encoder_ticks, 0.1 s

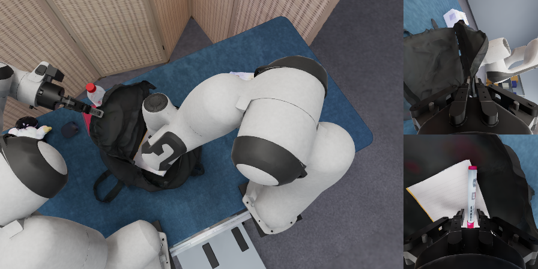R joints 26 10 16 -151 16 159 48, 306 41 53, -11 10 -99, -91 -40 6, 28. L joints 12 18 3 -110 -38 69 26, 419 189 293, -57 -73 -37, -38 -16 91, 8. Camera 26 0 1036, 26 -11 -96, -38 -92 0
2342,2163,2229,334,2232,3852,2592,28,2183,2249,2080,796,1616,2829,2343,8

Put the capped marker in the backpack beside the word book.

2344,2162,2225,333,2225,3851,2597,28,2183,2249,2080,796,1616,2829,2343,0
